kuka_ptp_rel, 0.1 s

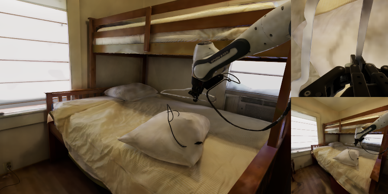R joints -25 22 3 -95 -24 138 -5, 680 -331 325, 24 -37 -90, 9 93 -36, 7. Camera 162 569 538, 71 -67 -21, -68 -73 6

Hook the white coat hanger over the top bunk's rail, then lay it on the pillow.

PTP_REL {A1 -1.44, A2 1.25, A3 0.89, A4 1.17, A5 2.04, A6 -0.79, A7 -1.47}
GRIP(0.0)
